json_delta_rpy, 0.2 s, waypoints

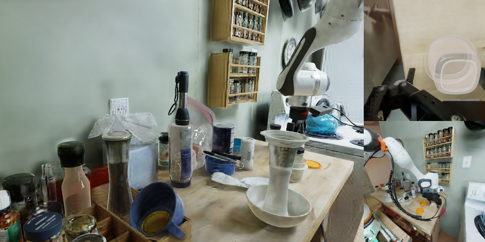R 434 -349 38, 0 0 -100, 9 100 0, 83. Camera 110 716 339, 68 -71 -21, -72 -69 2

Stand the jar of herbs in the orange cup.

{"arm": {"position": {"x": 11.2, "y": 0.8, "z": 53.4}, "rotation": {"roll": 0.0, "pitch": 0.1, "yaw": -0.2}}}
